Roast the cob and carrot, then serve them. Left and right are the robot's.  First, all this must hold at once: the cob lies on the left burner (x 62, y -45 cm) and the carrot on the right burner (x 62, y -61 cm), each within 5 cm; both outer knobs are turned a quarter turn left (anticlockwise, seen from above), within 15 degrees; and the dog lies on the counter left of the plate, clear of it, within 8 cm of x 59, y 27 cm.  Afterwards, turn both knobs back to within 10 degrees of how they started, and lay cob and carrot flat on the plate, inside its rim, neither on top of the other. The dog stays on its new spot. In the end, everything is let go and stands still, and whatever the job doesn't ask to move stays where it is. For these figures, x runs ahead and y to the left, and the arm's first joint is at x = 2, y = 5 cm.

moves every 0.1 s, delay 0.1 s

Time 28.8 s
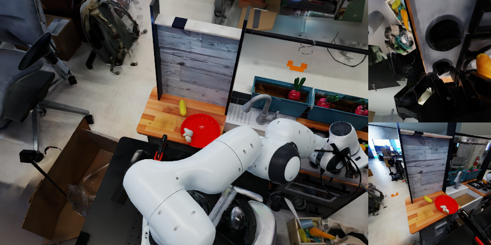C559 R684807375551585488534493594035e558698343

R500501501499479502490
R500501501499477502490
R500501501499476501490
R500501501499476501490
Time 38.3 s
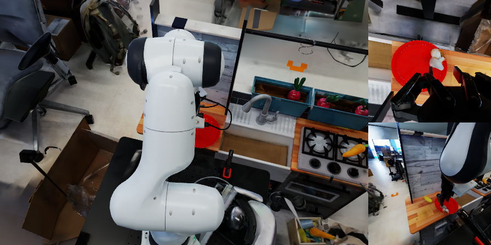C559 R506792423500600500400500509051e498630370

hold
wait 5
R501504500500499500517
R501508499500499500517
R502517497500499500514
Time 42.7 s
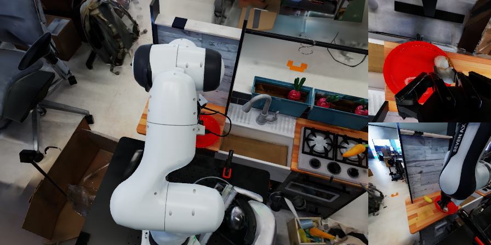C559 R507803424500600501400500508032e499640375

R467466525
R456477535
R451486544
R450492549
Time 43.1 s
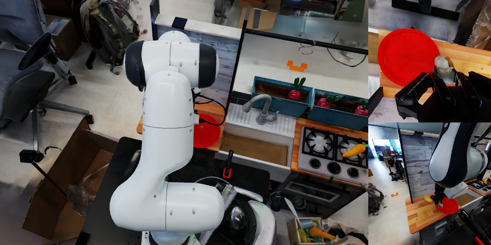C559 R498795432499600501400499507032e495635373

R453498552498502498490
R462507547498502498490
R469515542498502498490
R481524530498502497490
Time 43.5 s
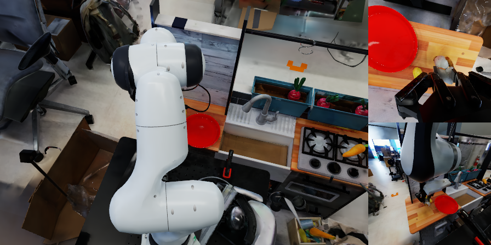C559 R483793446498600501400497506032e488639375

R489530521498502497490
R495533512498502497490
R498532507498502497490
R499526506498501497490
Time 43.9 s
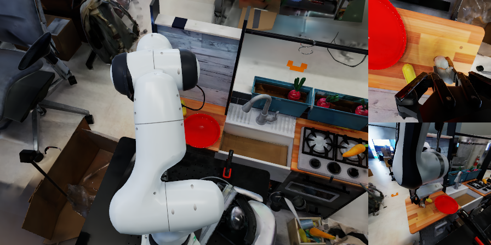C559 R480802451498600501400498507032e485648378

R499520506499501497490
R499513507
R499508506
R499503506
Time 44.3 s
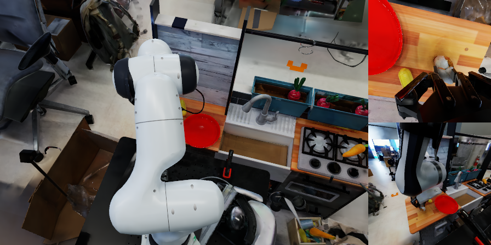C559 R480808451498600500400498507031e485653380

R499501505500501498470
R499500504500501498472
R499500503500501498472
R499500503499501498473
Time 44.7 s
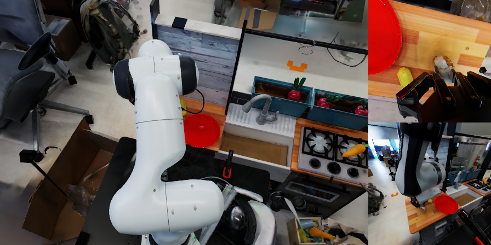C559 R480808452498600500400498507028e485654380

R499500502
hold
hold
hold
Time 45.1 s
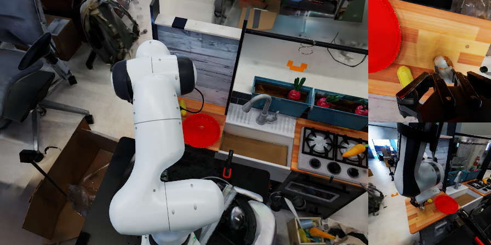C559 R479808453499600500400499508028e484655380

hold
hold
hold
hold
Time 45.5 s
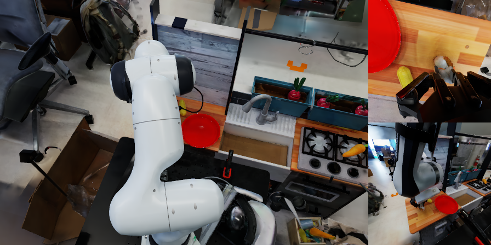C559 R479808453500600500400500508028e483655380

hold
hold
R500499500500500500530
R500498500500500500530
R500498500500500500529
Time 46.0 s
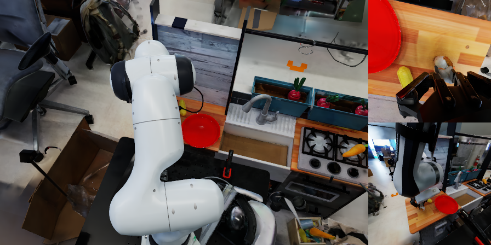C559 R479808453500600499400500508036e483655380

R500498500501500500521
R500495500501500500512
R500491500
R500483500
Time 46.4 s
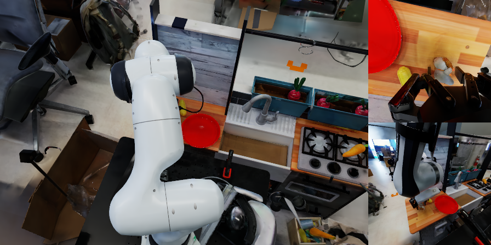C559 R480808453500600499400500508058e483655380

R500474500
R505466500
R510461499502498500500
R525466499505495500500
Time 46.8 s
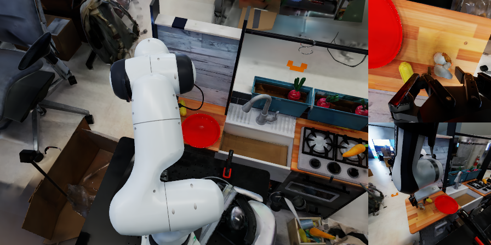C559 R480804455500600501400500508058e484653379

R538473501508491500500
R550484503511488500500
R555492505512487500500
R543496503511488501500
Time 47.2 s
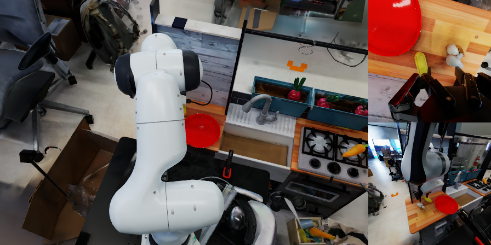C559 R491799458501600508400501502058e488648378

R528496503509490502500
R510496501506492502500
R498495501504494502500
R492495500504495501500
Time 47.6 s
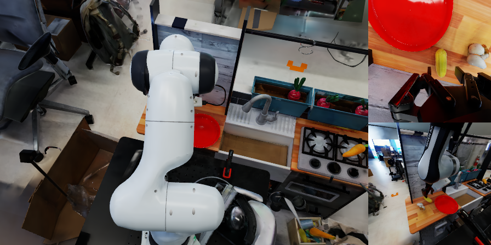C559 R503799459500599514400501496058e497648379

R491495500503496501500
R494496500503496501500
R496496499503497501500
R497496499502497501500
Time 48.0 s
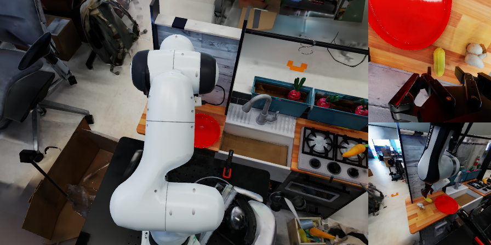C559 R501799459500599516400500494058e497648379

R499496498
R501496498
R501495499
R500496499
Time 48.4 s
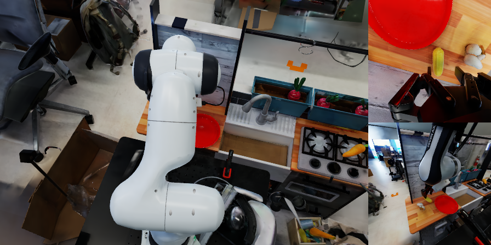C559 R501799459498599517400500492058e498648378

R499497499
hold
hold
hold
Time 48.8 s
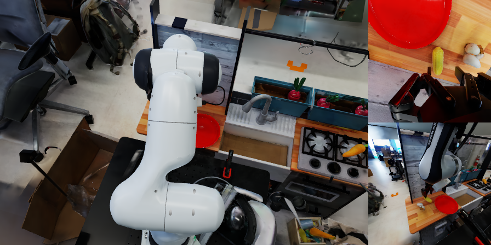C559 R501797459498598517400500492058e499647378

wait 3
R501504502500500500495
R502508503500499499495
R503518505500498499500
R503527507500496499500
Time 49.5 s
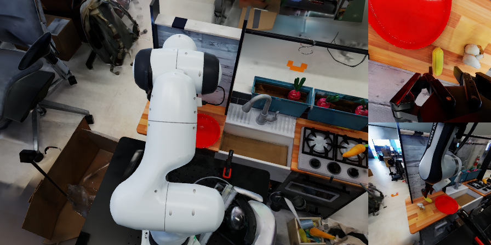C559 R501798459498599517400500491052e499648378

R504536509500496499500
R504541512500497500500
R504539513
R503535513
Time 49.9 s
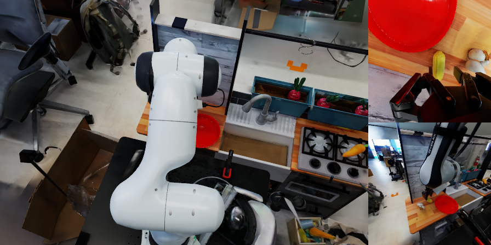C559 R501805458498599516401500488052e499652380

R502527512
R501521512
R500515511
R500511510
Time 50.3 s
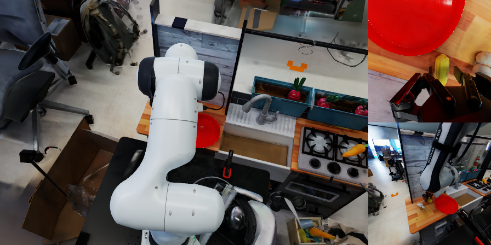C559 R502810459498599515401500488052e500657381

R500510509
R500509508
R500509507
R500509506
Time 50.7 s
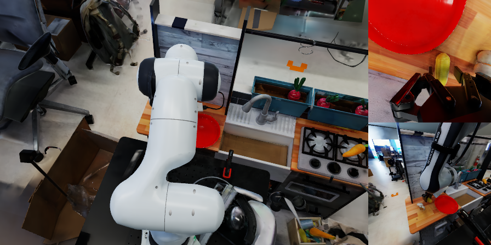C559 R502810460498599516401500488052e500658381

R501507504
R501504503
hold
hold
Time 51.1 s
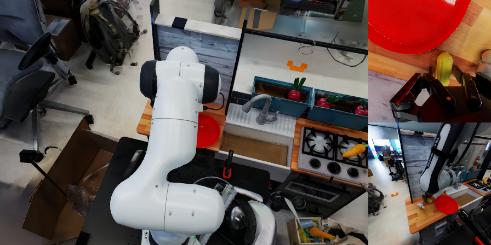C559 R502813461498599517401500488052e500661381

R499498499
R499498498
R499498498
R500498498
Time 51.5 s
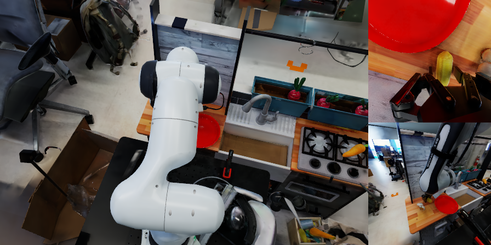C559 R502813462498599517401500488052e500661381

R500498498
R500498498
R500499498
R500498498
R500499498500500499460
R500499498500500499460
R500499498500500499460
R500498498500500499461
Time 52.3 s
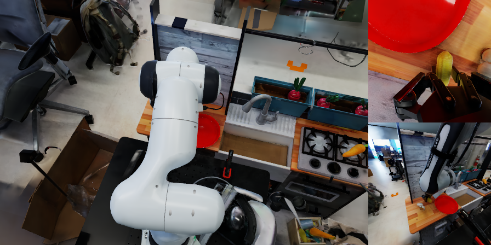C559 R502813462498599517401500488035e500661381

R500499497500500499470
R501499497500500499475
R501499498500500499475
R501499498500500499475
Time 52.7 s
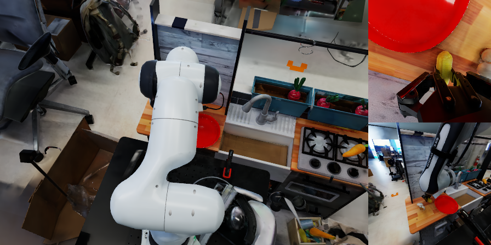C559 R502812461498599517401500488025e500661381

hold
hold
hold
hold
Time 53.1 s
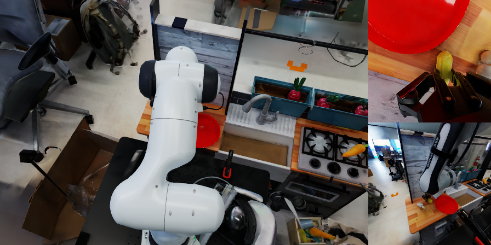C559 R502812461498599516401500487025e500661381

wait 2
R500496502
R499492501
R500481500
R500472499
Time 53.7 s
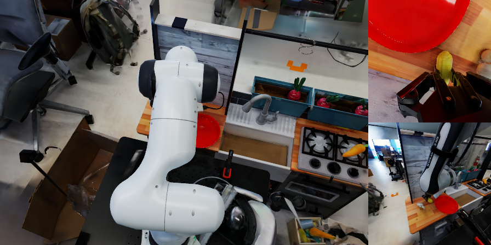C559 R502811461499598517401501487025e500659381

R506464492
R513460484499501501490
R528463468499503501490
R541468455499504501490
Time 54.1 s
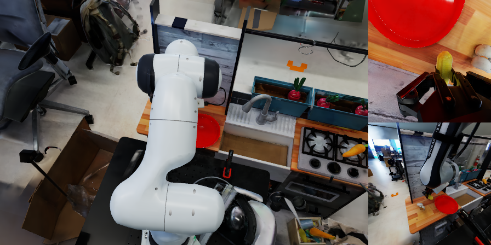C559 R504802461499598518401501488025e501652379

R554474442499504501490
R560478435499504501490
R561479432499503501490
R559478433500503502490
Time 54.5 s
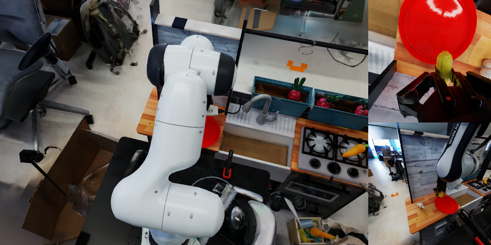C559 R521796445501599517400502495025e509641374

R558479438500503502490
R558479443501503503490
R563482453501503502490
R568485462502503502490
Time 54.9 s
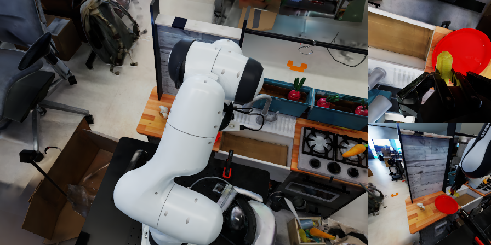C559 R544791422502599515400502503025e524632364

R574489472502503502490
R578492480502503502490
R581496485502504502490
R583498490501504502490
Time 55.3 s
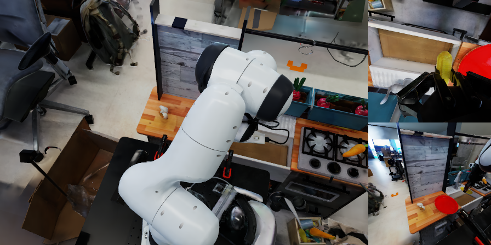C559 R565789412504599516400502508025e536630355

R586500498501503502490
R588504503501503503490
R590508509502503503490
R593511511502504503490
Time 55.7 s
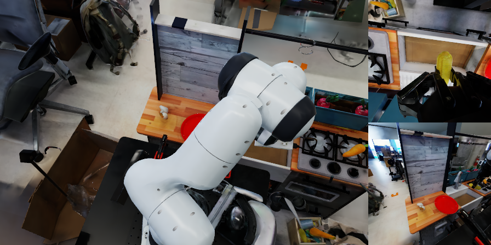C559 R590786406505599515401503515025e547632347

R595513513502504502490
R596515514502504502490
R596515515503504502490
R597515514503505503490
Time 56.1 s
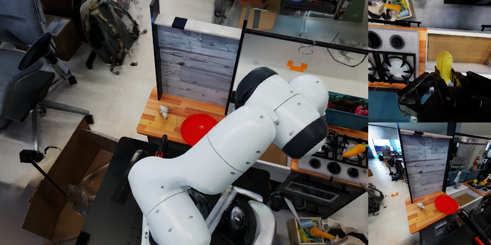C559 R617786404506599514402503521025e555640342

R591516513503504503490
R586516513504504503490
R567516513504503502490
R551515513505502502490
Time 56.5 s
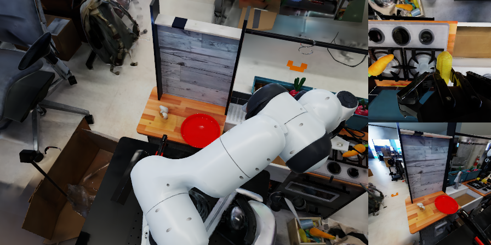C559 R641786404507599513403504526025e562652340

R531514512505501503490
R519512511504501503490
R511510509504500503490
R508508507504500503490
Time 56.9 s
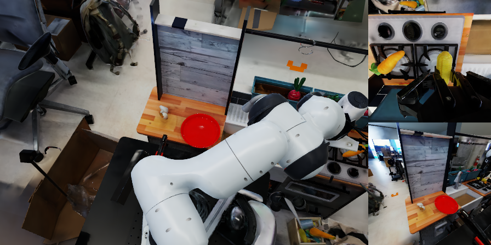C559 R650788405508599513404504527025e564661340

R506507506504500503490
R505506505504500503490
R507504504503500502490
R509500503
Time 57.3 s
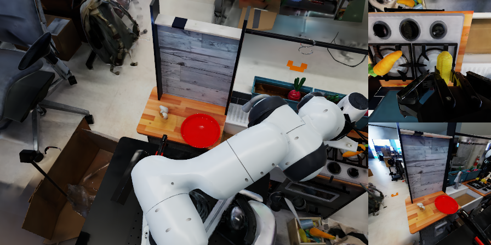C559 R649790406505599514404501527025e564664340

R509496503
R506495503
R502496503
R499498501
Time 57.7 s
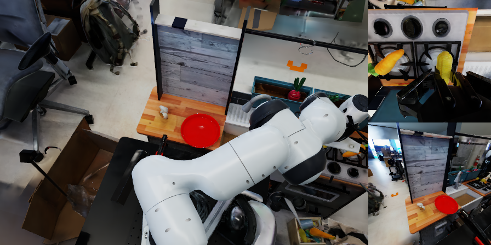C559 R652790407505599516404500528025e565666339

R498500500
R498500499
R498500499
R498500499
R498500499
R498500499
R498500499
R498500499
hold
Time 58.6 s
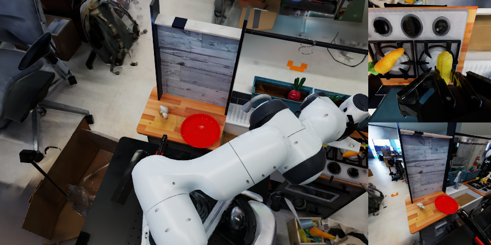C559 R652790407505598517404500527025e565667339

hold
R500499498
R501499498
R501498498
R501502500
R502506501
R502514505
R503523509
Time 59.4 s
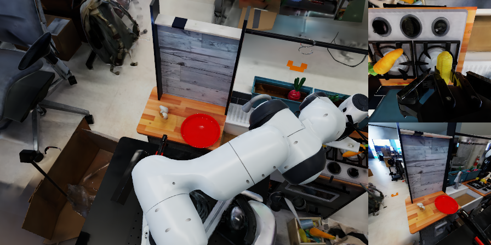C559 R651791407505599516404500527025e565667339

R504530511
R507533513
R509530511
R510526509
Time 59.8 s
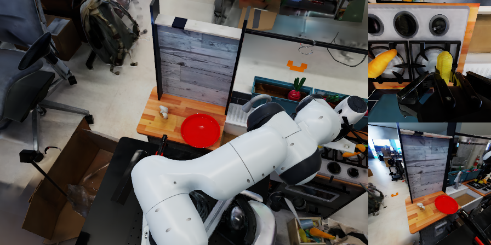C559 R650798410504599516404500526025e564674341

R510519506
R510513505
R509508503
R508505503
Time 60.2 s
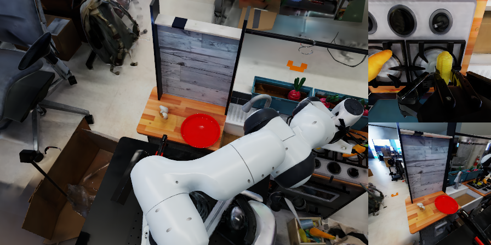C559 R651802411504599516404500527025e563680342

R507504502
R506504502
R505504501
R506503501
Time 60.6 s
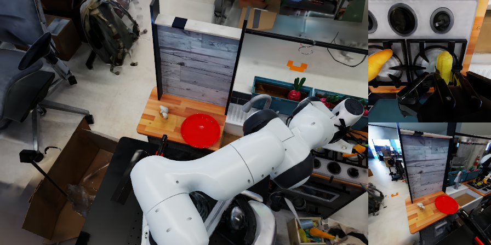C559 R651802411504599516404500527025e563681342

R506501501
R505499501
R503498501
R501498501
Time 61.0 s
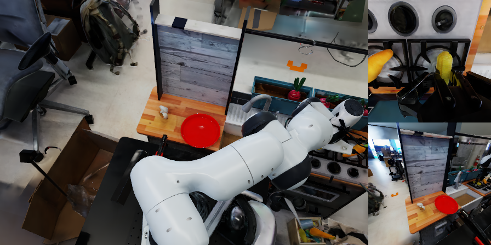C559 R652803411505599516404501527025e563684342

hold
hold
hold
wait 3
R499499499500500500526
